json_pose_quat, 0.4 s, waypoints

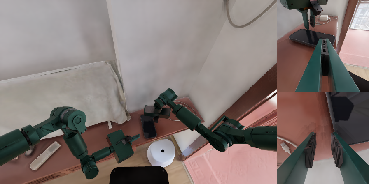R 477 -120 29, 26 -6 -96, 17 98 -1, 25. L 327 5 64, 49 -80 -34, -86 -52 -1, 0. Base. Camera 63 -3 847, 61 0 -79, -1 -100 -1
{"right": {"position": [0.477, -0.120, 0.029], "rotation": [0.132, 0.085, 0.987, -0.019], "gripper": 0.025}, "left": {"position": [0.327, 0.005, 0.064], "rotation": [0.278, 0.713, -0.405, 0.501], "gripper": 0.000}, "base": [0.000, 0.000, 0.000]}

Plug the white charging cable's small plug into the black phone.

{"right": {"position": [0.475, -0.107, 0.029], "rotation": [0.132, 0.086, 0.987, -0.018]}, "left": {"position": [0.328, 0.008, 0.060], "rotation": [0.271, 0.723, -0.407, 0.488]}}
